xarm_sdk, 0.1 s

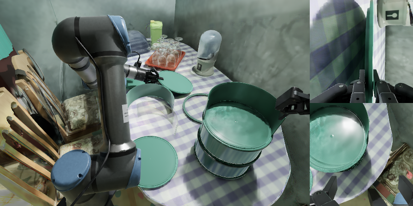R 272 -198 395, 38 0 -93, 0 -100 0, 87. L 713 351 66, 54 -75 -39, 23 -31 92, 12. Camera -114 -7 703, 66 32 -68, 44 -90 0
right.set_servo_cartesian([272.2, -198.3, 395.4, -179.8, -22.2, 0.0])
right.set_gripper_position(844)
left.set_servo_cartesian([713.3, 351.3, 66.1, 113.0, 0.3, 36.1])
left.set_gripper_position(121)

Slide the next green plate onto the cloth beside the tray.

right.set_servo_cartesian([272.2, -198.2, 395.3, -179.9, -22.1, 0.0])
right.set_gripper_position(847)
left.set_servo_cartesian([713.2, 351.6, 47.8, 119.1, 0.3, 36.1])
left.set_gripper_position(290)
